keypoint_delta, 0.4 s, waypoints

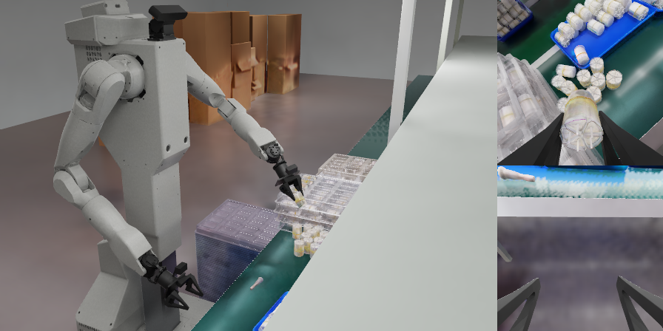R -196 1004 1360, 82 39 -43, -46 -1 -89, 89. L 199 757 1709, 46 67 -59, -88 24 -41, 38. Base. Camera 955, 0 34 94, 100 0 0

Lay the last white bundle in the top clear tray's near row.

R500500500498500496502500504 L467508578578437495540451516 B500500500
